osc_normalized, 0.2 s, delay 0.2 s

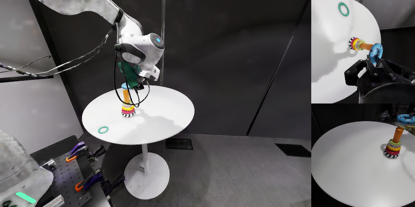R 553 96 242, 6 69 -72, 5 72 70, 27. Camera 190 -487 494, 60 63 -49, 72 -69 -1

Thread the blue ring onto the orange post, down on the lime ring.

[-0.007, 0.038, 0.001, 0.000, 0.000, 0.000, 1.00]
